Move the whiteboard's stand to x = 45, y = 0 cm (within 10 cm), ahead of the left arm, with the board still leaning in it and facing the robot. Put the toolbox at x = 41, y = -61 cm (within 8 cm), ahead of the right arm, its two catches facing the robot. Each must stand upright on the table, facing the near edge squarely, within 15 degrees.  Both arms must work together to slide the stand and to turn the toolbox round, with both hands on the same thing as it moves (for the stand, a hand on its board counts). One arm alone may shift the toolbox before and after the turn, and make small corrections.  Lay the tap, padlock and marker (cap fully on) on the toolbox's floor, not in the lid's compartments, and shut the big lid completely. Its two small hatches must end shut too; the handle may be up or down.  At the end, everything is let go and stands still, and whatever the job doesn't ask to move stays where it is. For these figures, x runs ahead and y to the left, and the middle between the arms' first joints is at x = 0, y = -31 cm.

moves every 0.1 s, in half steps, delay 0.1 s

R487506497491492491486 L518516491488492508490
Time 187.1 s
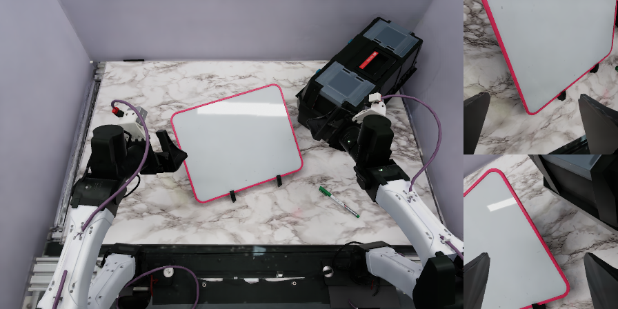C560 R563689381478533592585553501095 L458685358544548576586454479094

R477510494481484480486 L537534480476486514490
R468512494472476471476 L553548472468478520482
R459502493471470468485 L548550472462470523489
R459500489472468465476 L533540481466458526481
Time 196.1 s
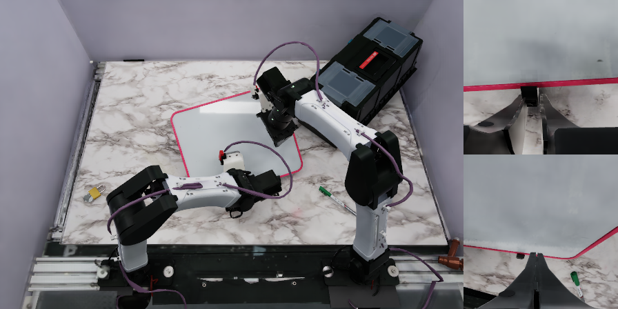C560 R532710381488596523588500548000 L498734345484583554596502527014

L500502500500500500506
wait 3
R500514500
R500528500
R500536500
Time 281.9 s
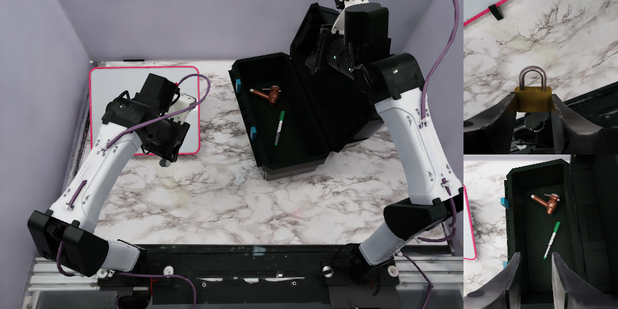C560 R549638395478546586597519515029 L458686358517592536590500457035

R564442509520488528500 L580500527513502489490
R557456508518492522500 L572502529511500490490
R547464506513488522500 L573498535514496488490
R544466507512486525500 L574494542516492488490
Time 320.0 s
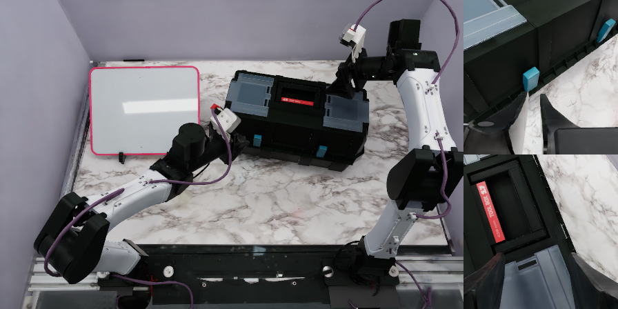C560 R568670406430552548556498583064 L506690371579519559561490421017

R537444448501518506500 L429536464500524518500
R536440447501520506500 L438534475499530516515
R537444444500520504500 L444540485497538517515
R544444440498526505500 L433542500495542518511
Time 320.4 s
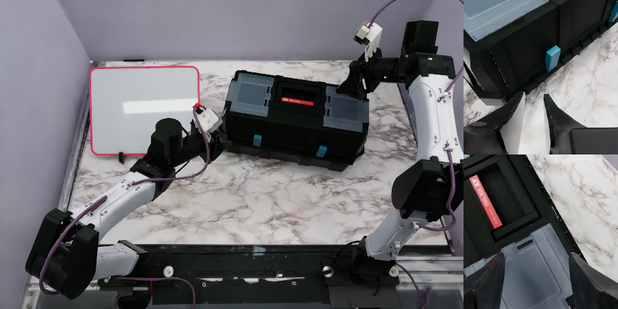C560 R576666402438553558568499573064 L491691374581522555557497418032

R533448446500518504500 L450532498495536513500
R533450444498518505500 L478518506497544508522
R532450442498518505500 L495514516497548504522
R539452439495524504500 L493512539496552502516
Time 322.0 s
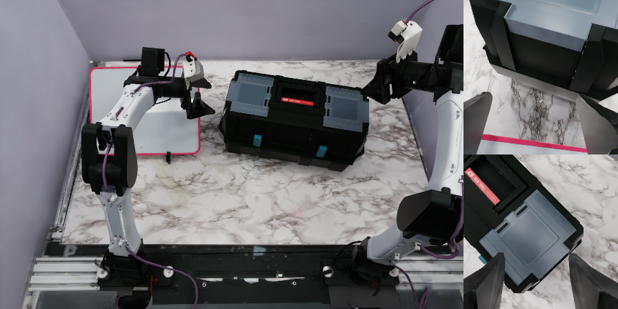C560 R585656391450553568581501559064 L488695410595529515514503401090

R502506508 L584494459487512491500
R502506508 L562498463488508493500
R504506507 L573504453486508494500
R504506507 L593502441487510495500
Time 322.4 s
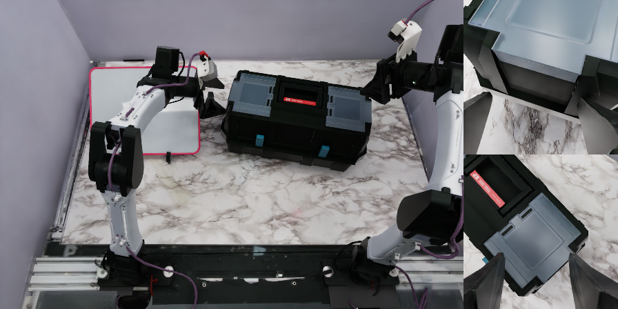C560 R585656391449553568581502559064 L496695410595528515515503401090

R504504507 L586502440487512495500
R503502505 L598496432487512495500
R502500504 L603492429488512495500
R501498502 L578494437488510495500
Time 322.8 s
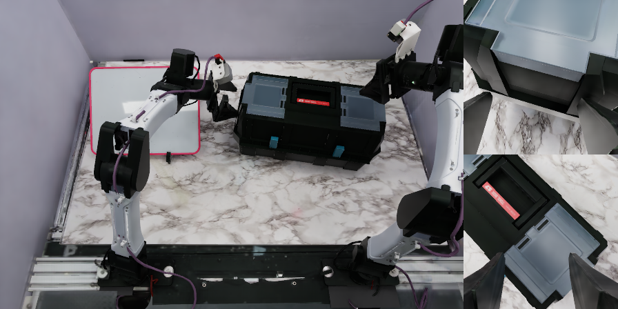C560 R585657392449554567581502559064 L506696408595528514514502401090

R501496502 L585490436488510495500
L589488436491510495500
L572488442491510495500
L584490439491510495500
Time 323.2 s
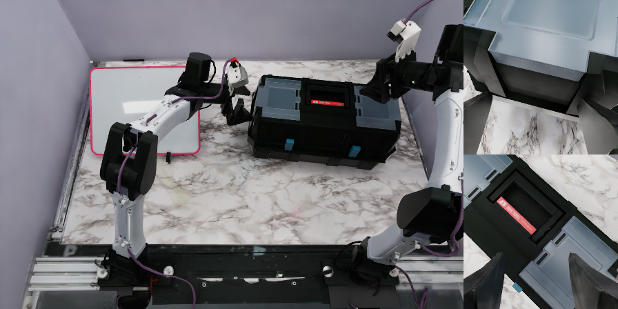C560 R586657392449553568581502559064 L516695404595528514514501401089

L592492437491510495500
L574494446491510495500
L584494443491510495500
L593496443491510495500
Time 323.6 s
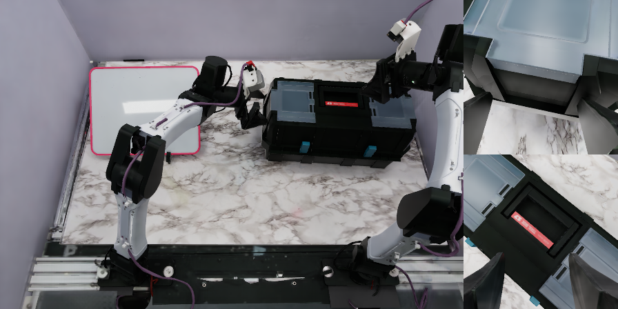C560 R586657392449553568581502559064 L526694400595528513514501401089

L575500454492508497500
L558500460494510496500
L538498468494510496500
L492498475494508496500
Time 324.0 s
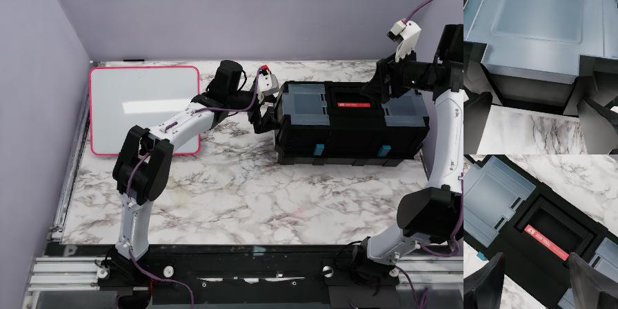C560 R586657392449553568581502559064 L533695397595527513513500401089

L457498476495508498500
L450498476495508498500
L435482458494502501500
L425452448496496502500
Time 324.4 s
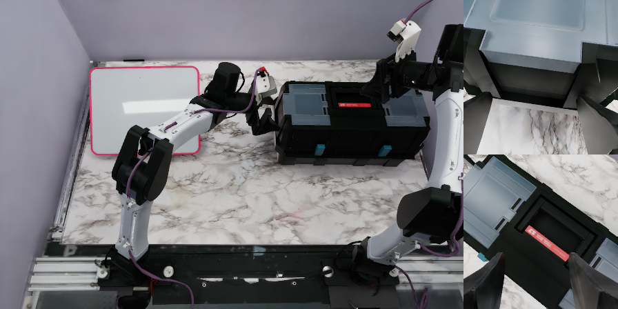C560 R586657392449553568581502559064 L529697398595529514515498401089

L437440440498496501500
L441426435499490503500
L448440439496486506500
L445466438487484511500
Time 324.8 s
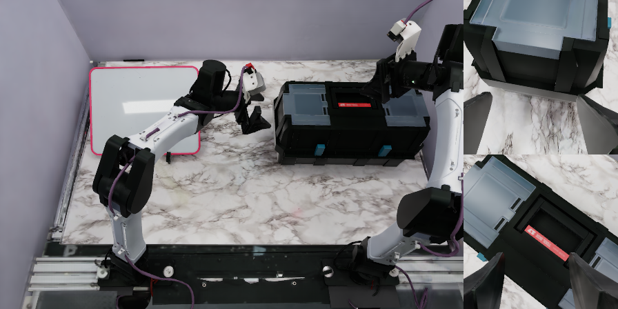C560 R586657392450554568581501559064 L521685392594527520520503402089

L459488449485488510500
L465496451482490509500
L468506453482490509500
L466508450480492510500
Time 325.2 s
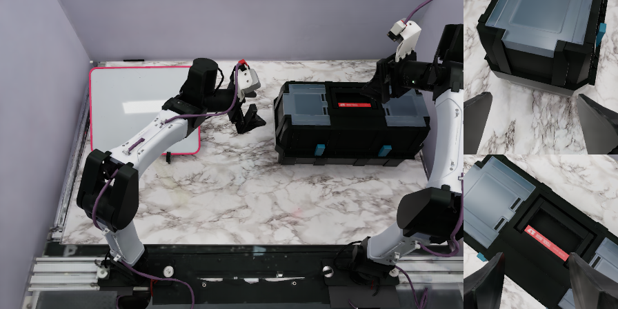C560 R586657392450554568581501559064 L516679389591529529529503404089

L469500451484492508500
L473496453485494505500
L476502456485496505500
L478508455485498505500
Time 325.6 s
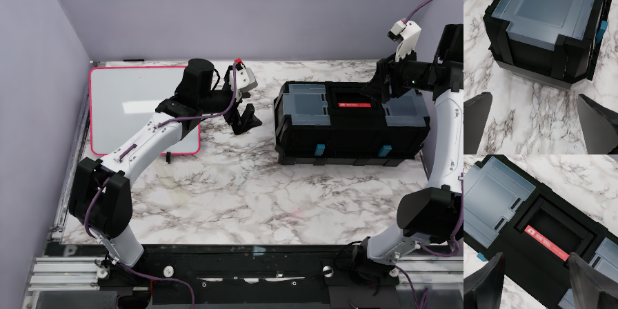C560 R586657392450554568581501559064 L514676388589530533533504406089

L480510454485498505500
L480508454485498505500
L483508457485500505500
L489512459487502504500
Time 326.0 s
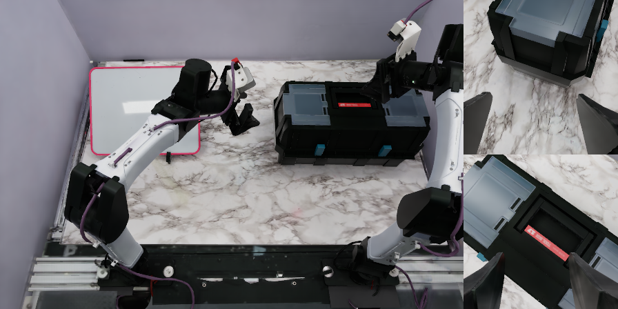C560 R586657392450554568581501559064 L512675387588532536537503407089

L492516461486504503500
L495516462487504502500
L495514462487506502500
L495514462487506502500
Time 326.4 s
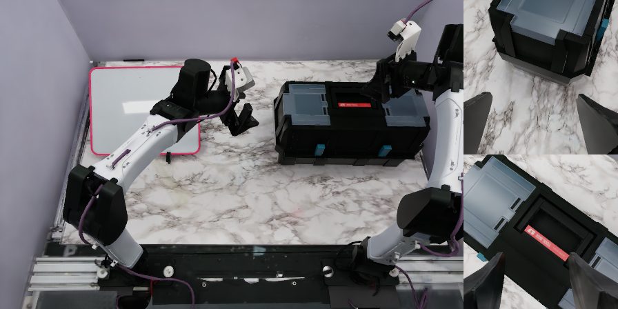C560 R586657392450554568581501559064 L511675386587533536537502407089

L497510466489506501500
L499506476493506499500
L501506484496506500500
L503504492
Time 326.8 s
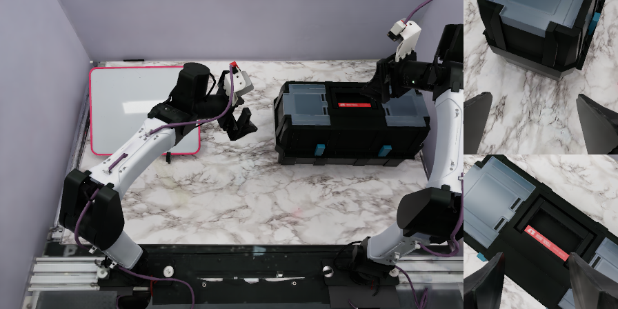C560 R586657392450554568581501559064 L510676382588535533536499407089

L503504496
hold
hold
hold
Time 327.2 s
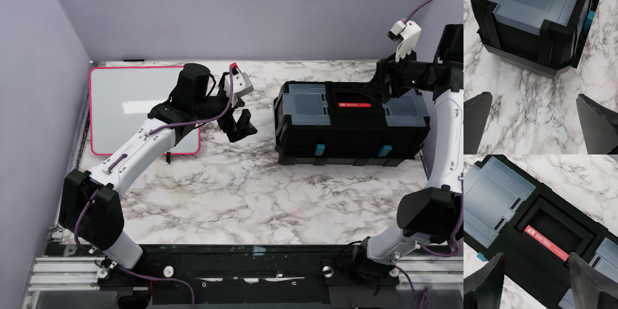C560 R586657392450554568581501559064 L511677381588535532535497406089

L500500504
L500500504
L500500504
L500500504
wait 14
L501496502
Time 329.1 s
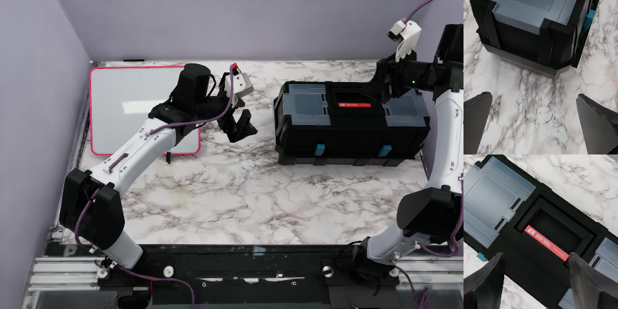C560 R586656392450553568581501559064 L511677382588536532535498406089

hold
L501496502
L501496502
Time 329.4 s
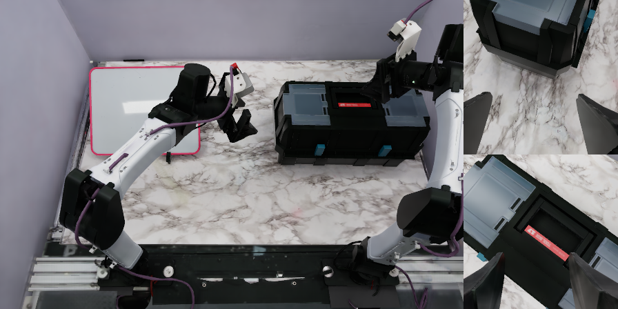C560 R586656392450553568581501559064 L511677382588536532535498406089

done
